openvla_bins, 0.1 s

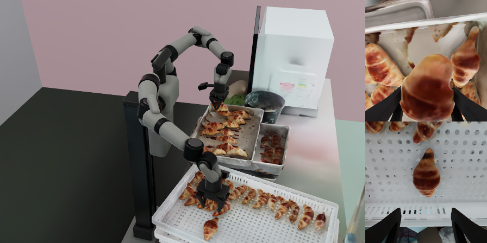R 104 306 1313, -2 87 49, 89 23 -39, 57. L 181 -80 1856, 0 83 56, 45 -50 74, 48. Base. Camera 1318, 0 -83 -56

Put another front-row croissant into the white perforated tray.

127 125 132 128 122 125 165 130 126 130 128 124 126 133 128 128 128
